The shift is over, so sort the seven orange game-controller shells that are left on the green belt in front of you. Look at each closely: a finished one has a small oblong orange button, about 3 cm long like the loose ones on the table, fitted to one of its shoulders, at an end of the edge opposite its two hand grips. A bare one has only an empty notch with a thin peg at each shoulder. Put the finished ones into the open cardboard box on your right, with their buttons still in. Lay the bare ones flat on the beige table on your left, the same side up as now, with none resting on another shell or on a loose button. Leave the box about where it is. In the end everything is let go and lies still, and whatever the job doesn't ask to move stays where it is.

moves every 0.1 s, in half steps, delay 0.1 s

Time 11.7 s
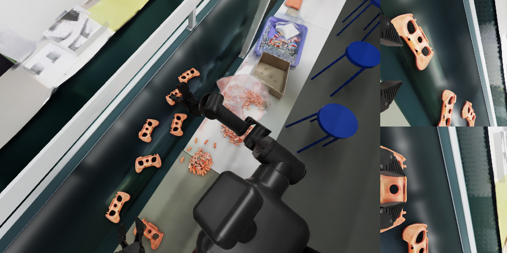C570 R479739392451559564580500561043e581709310 L430736217461560570588500548058e524688124

R500494503 L479494522503464500500e511526525
R500494503 L480490525503464500500e502526521
R499494504 L481498519500464500500
R500496503 L480492525502466501500
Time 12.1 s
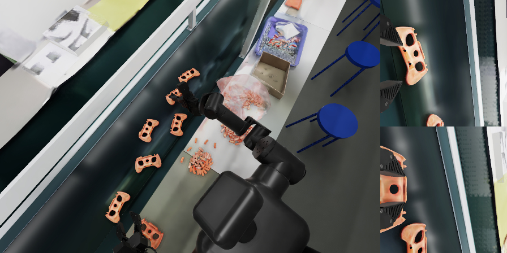C570 R479739392451559564580500560043e581709310 L424736221441559554568501573058e527695132

L482494524503468500500
L484490523504472501500e489534532
L487494518503478500500e479522515
L493498510500490500500
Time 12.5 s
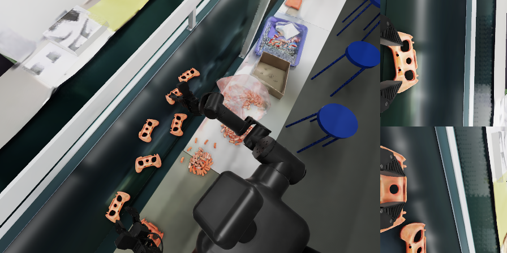C570 R479738393451559565580500560043e581708310 L420735224430559541550500587058e528703140

L496500509500490500500
L493502507500484500500e486516512
L491498513500484500500e477518511
L489500512500484500500
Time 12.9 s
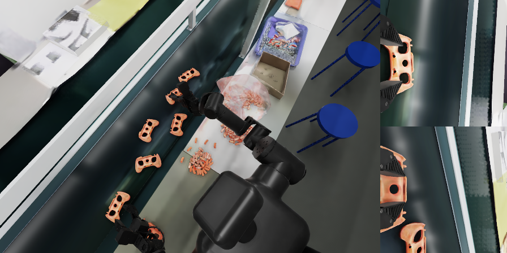C570 R479738393451559565580500560043e581708310 L419734225426559533541500591058e525706143

L493500510500490500500
L498502506e487504498
Le487498488
hold
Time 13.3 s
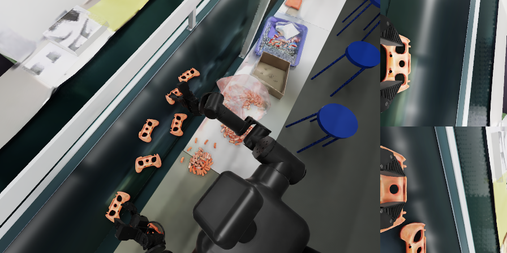C570 R479738393451559565580500560043e581708310 L418734226425559530537500593058e523708145

hold
hold
R495498479500492500490 L484514505
R493496458500484500490 L469524512
R492498440498476499490 L457528518
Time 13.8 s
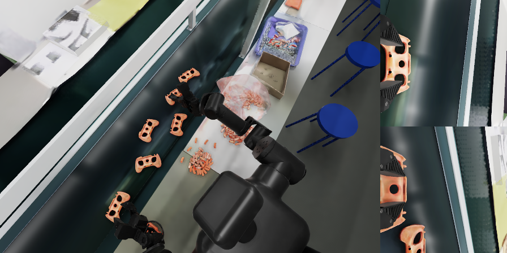C570 R479737390449558563578500563043e583708310 L416736227425559529537500593058e520709145

R489500430500474497490 L453530520e434512492
R487500429501474498490 L458532517e436504483
R487502426500472500490 L466534513
R491502427498472499490 L480532510
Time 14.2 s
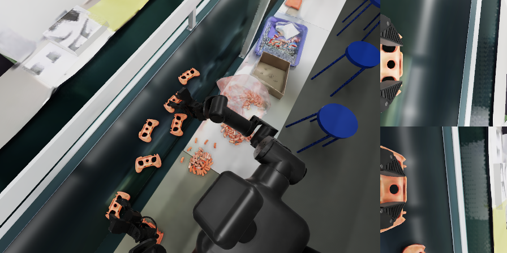C570 R476736377438558553565500576043e590707310 L407743230425559529537500593058e511711144

R491500427500474497490 L485528507
R491500427501474498490 L492524504e481494486
R491502424500472500490 L496518502e480492480
R495504425500472497490 L500510500500500500469
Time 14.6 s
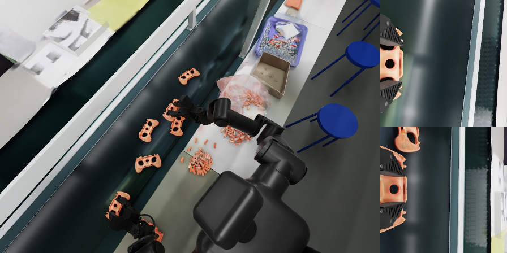C570 R474735362429558540549500587043e597705311 L405748231425559530537500593058e507712144

R497504426500472497490 L503506500501500498469
R497504426500472500490e526488502 L500502500501500498478
R498506427500474500490e524488500 L500502500500500500486e487494488
R502508425500474497490 L500486500500500500486e484494488
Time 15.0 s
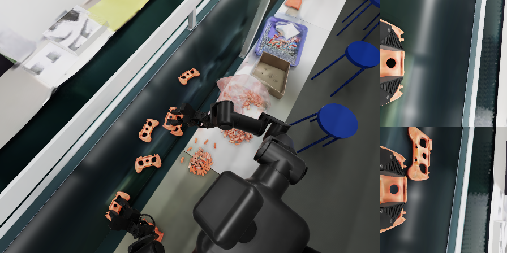C570 R473735346422558524529501596043e603701312 L405749231425558530536499593042e506711143

R503506428500472497490 L501470498498502499486
R503504428501472498490 L497448500
R504506426501472498490 L493436500
R506508423498472499490 L493450503
